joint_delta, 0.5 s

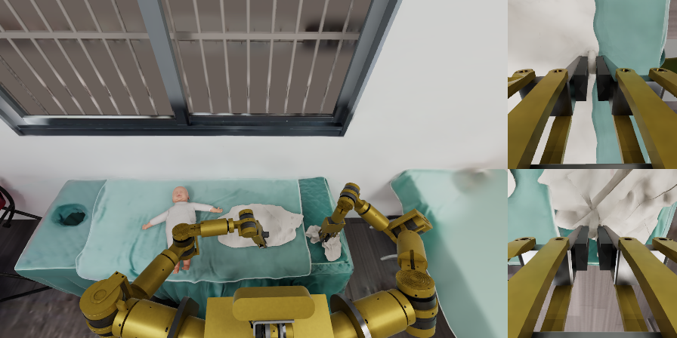R joints -41 46 52 -104 65 116 55, 377 -357 92, -1 -1 -100, 3 -100 1, 9. L joints 19 100 -2 -56 -73 71 8, 384 -43 27, 1 -26 -97, -100 0 -1, 8. Camera -87 47 1286, 62 -3 -78, -3 -100 1

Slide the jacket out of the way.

R538499503501529529511491 L500480513438510499457492
